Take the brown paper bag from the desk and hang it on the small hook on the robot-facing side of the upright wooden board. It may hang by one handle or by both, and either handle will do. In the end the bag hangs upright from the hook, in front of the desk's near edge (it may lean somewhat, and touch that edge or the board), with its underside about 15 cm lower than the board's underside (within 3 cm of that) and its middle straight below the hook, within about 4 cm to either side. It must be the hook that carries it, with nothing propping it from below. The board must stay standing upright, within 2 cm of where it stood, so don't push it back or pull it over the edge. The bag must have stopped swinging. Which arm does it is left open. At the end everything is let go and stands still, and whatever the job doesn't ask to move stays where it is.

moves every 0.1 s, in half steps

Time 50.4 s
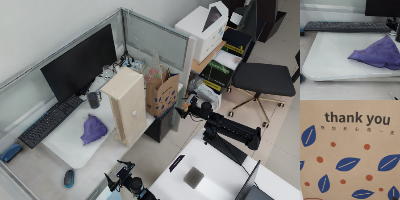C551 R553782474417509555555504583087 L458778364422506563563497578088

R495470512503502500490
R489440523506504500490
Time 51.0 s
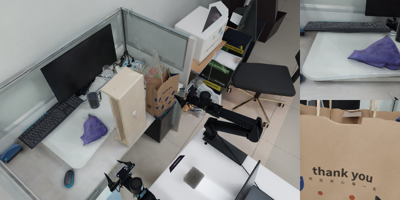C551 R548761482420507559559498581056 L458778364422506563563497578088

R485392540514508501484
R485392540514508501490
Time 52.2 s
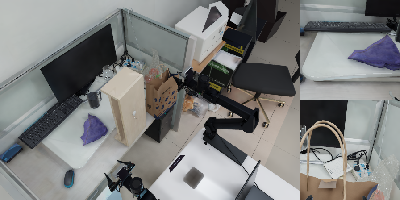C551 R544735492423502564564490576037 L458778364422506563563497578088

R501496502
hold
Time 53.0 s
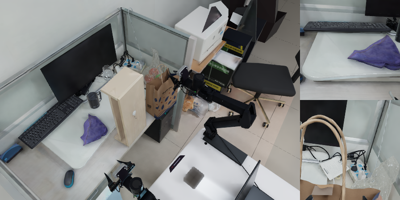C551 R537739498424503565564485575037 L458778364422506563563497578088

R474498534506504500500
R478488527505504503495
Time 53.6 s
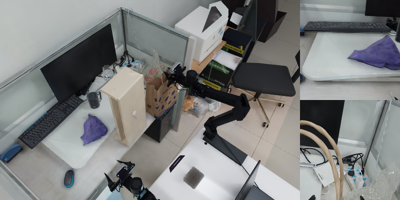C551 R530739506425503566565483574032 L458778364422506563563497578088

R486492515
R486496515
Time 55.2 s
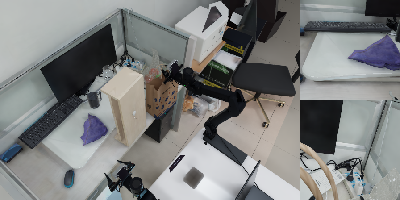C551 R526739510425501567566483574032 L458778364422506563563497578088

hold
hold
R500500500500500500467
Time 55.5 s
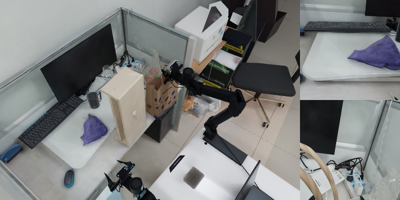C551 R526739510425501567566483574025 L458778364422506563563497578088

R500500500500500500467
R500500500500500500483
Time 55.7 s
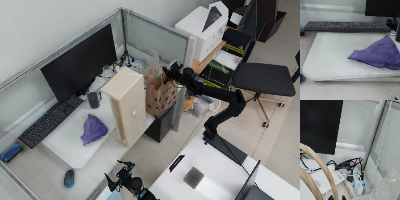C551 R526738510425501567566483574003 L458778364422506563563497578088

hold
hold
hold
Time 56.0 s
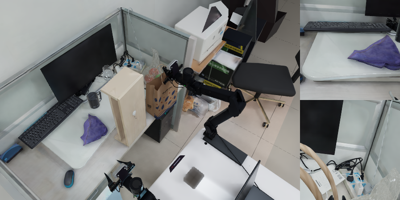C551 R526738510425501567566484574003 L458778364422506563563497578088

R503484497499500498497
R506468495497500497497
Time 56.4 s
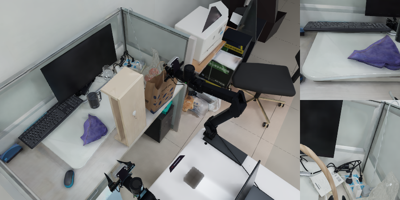C551 R526731510426502567566484574003 L458778364422506563563497578088

R507480496496502495497
R506500498
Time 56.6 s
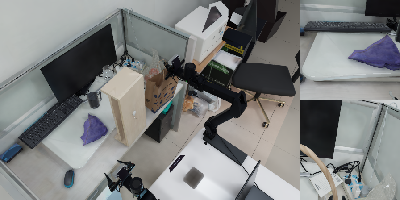C551 R527729509426503567566483574003 L458778364422506563563497578088

R502508499
R502506499
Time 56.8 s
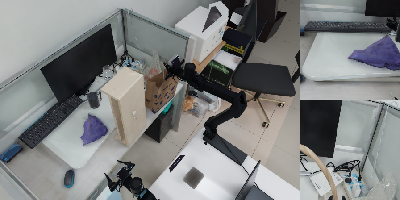C551 R527729509426504567566483574003 L458778364422506563563497578088

R503506500
R503506500
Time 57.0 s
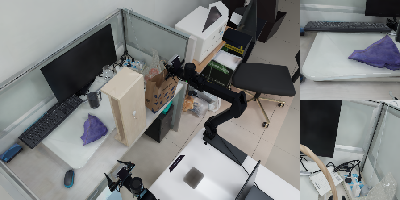C551 R527729509426504567566483574003 L458778364422506563563497578088

R502504499
hold
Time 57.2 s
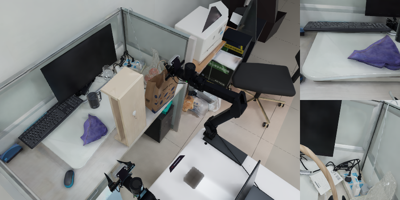C551 R527730509426504567566483573003 L458778364422506563563497578088

hold
hold
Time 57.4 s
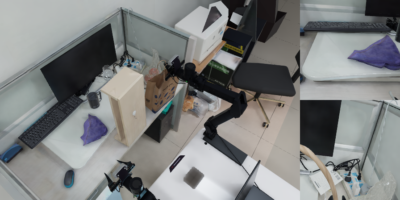C551 R527730509426504567566483573003 L458778364422506563563497578088

R512500474497496497497
R523500445493494495497
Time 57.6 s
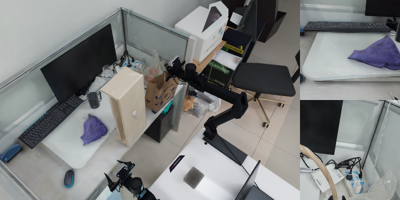C551 R529730506425506566565483574003 L458778364422506563563497578088

R521498452495494497497
R519506452492496497497
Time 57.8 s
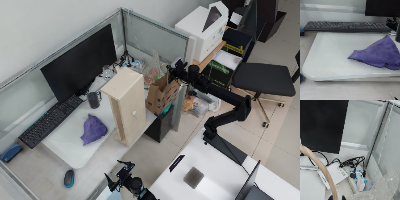C551 R531729501424507565563484576003 L458778364422506563563497578088

R521512442490496495497
R524506431489494496497
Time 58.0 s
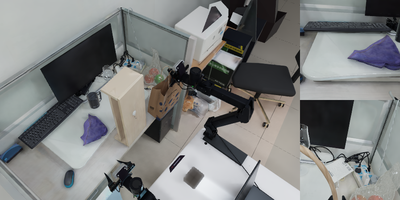C551 R533729494423509563561485578003 L458778364422506563563497578088

R514514431489494496497
R503526431490496495497
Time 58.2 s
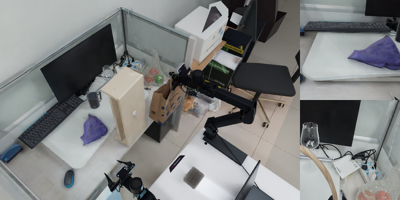C551 R534730486421511560559487580003 L458778364422506563563497578088

R497530433492496494497
R490532440495500497497
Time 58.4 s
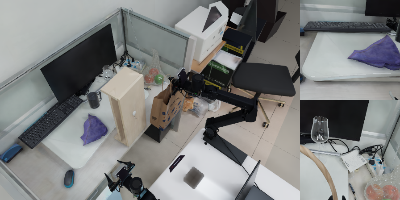C551 R533733479420514558557487581003 L458778364422506563563497578088

R480536443494500500497
R472536447
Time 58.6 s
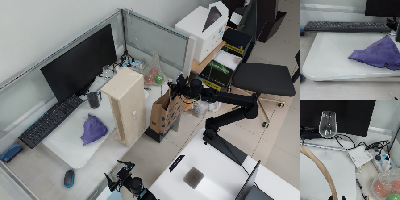C551 R531737473419516557556487582003 L458778364422506563563497578088

R469532450496502501497
R465532451
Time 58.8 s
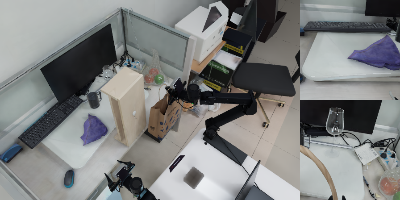C551 R528740468419517557555487582003 L458778364422506563563497578088

R463534452
R463534452497502503497
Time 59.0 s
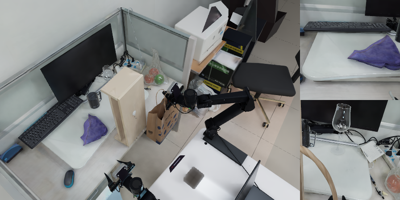C551 R524744462419518556555487583003 L458778364422506563563497578088

R463532452
R463532452
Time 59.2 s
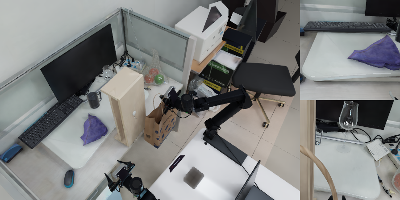C551 R520748457419518556555487583003 L458778364422506563563497578088

R463534452495502504497
R463534452
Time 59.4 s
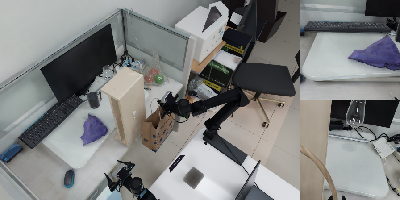C551 R517752452419519556554488583003 L458778364422506563563497578088

R462534451495500504497
R464534449
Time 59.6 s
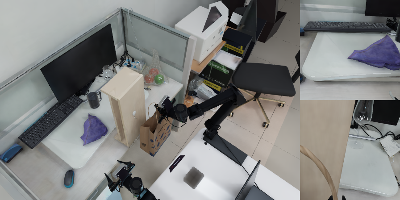C551 R513756447419519555554488584003 L458778364422506563563497578088

R464534449
R465530454497502503497
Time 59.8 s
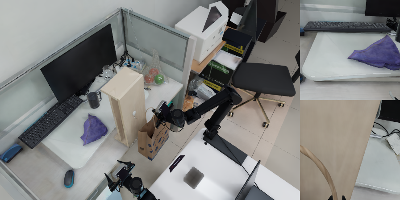C551 R510760442419520555553488584003 L458778364422506563563497578088

R476514470
R482508476495502504497
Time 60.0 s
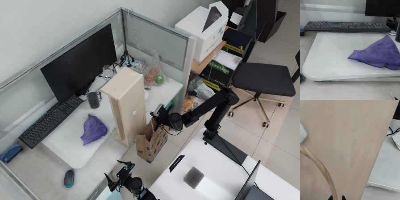C551 R507762439418520554553488584003 L458778364422506563563497578088

R482510479495502504497
R482514476
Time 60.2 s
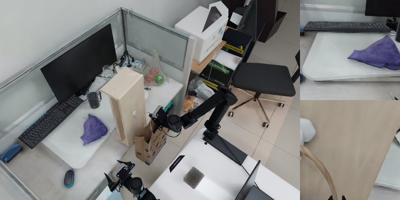C551 R506764437418520554553489584003 L458778364422506563563497578088

R484510482
R487506485
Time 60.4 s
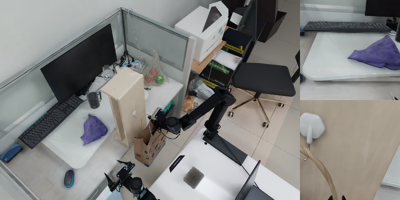C551 R504765435418520554553489584003 L458778364422506563563497578088

R489504488
R491502489
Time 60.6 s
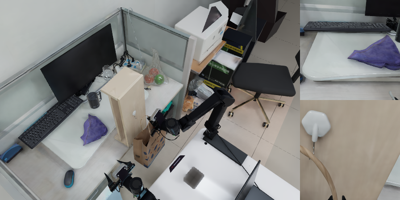C551 R504766434418520554553489584003 L458778364422506563563497578088

R492502491
R492502491
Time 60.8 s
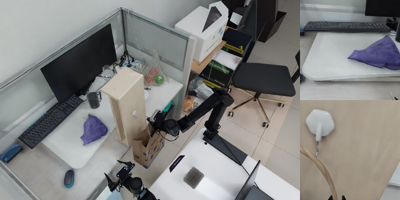C551 R503767433418520554553489584003 L458778364422506563563497578088

R491504489
R495500494
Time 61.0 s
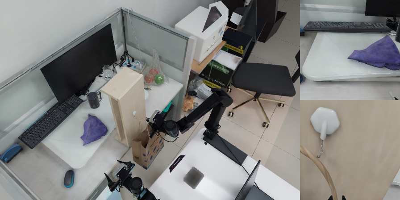C551 R502768432418520554553489584003 L458778364422506563563497578088

hold
R498496501
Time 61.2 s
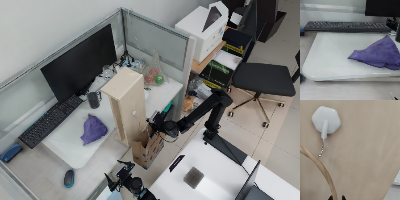C551 R502768432418520554553489584003 L458778364422506563563497578088

R498496501
R497496500
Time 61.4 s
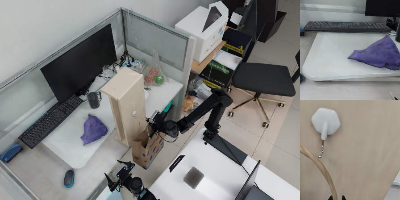C551 R502767432418520554553490584003 L458778364422506563563497578088

hold
hold
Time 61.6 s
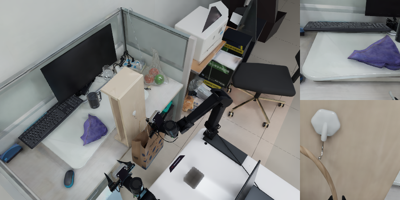C551 R502767432419520555554490584003 L458778364422506563563497578088

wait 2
R489512509
R479524518
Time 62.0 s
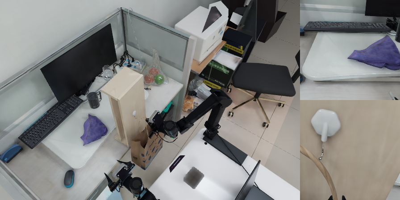C551 R501768432419519555554491583003 L458778364422506563563497578088

R470536524
R469540525
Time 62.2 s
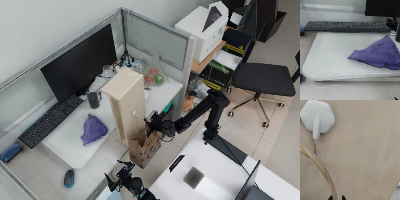C551 R498772436419519556555491583003 L458778364422506563563497578088

R478528517
R478518511
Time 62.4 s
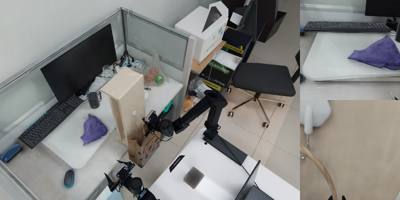C551 R496774437419519556555491583003 L458778364422506563563497578088

R478516511
R478516511
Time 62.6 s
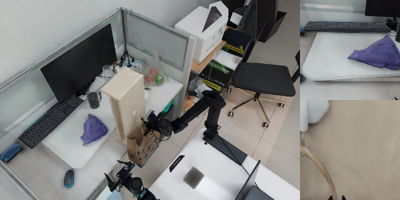C551 R494776439419520556555491583003 L458778364422506563563497578088

R483512507
R486510505
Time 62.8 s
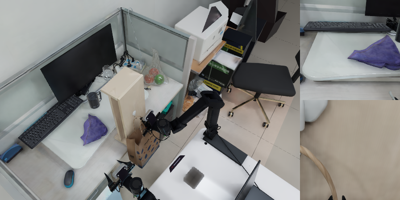C551 R493777440419520556555491583003 L458778364422506563563497578088

R487510503
R491506502
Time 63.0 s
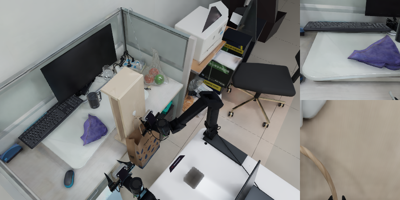C551 R492778440419520556555491583003 L458778364422506563563497578088

R493508501
R494514500
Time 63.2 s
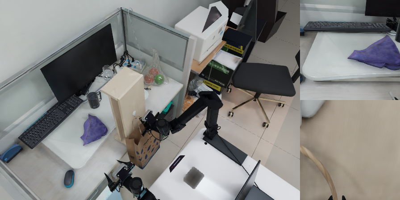C551 R491779440419519556555491583003 L458778364422506563563497578088

R497516500
R497512500
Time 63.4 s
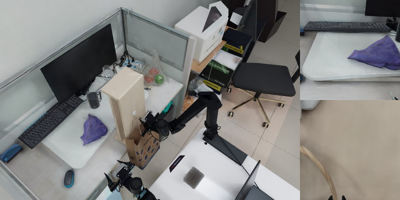C551 R491780440419519556555491583003 L458778364422506563563497578088

R498506501
hold
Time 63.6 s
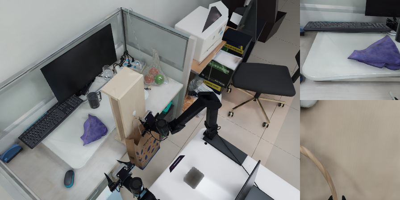C551 R491780441419519555555491583003 L458778364422506563563497578088

hold
hold
hold
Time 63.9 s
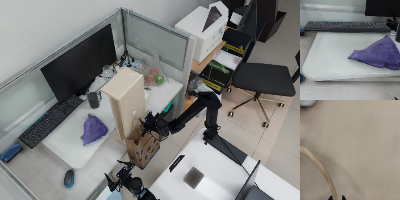C551 R491780441419520555554491583003 L458778364422506563563497578088

hold
hold
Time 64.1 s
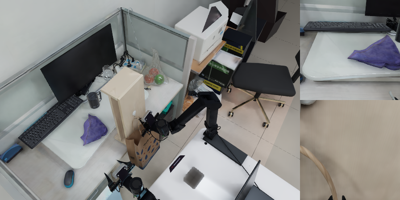C551 R491780441419520555554491584003 L458778364422506563563497578088

hold
R502500499499498498529
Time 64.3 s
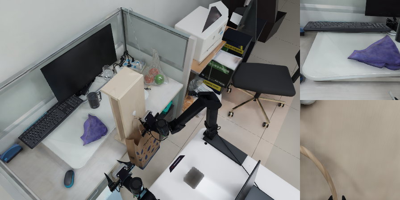C551 R491780441419520555554491584007 L458778364422506563563497578088

R502500499499498498529
R500502500500500500520
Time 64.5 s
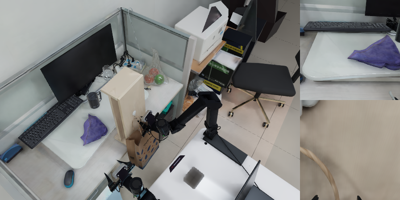C551 R491780440418520554553491584029 L458778364422506563563497578088

hold
hold
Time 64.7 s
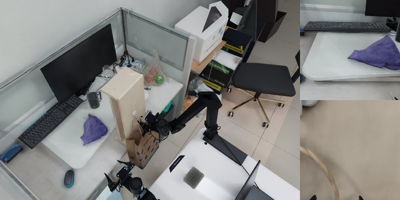C551 R491780440418520554553491584031 L458778364422506563563497578088

hold
hold
R519498488
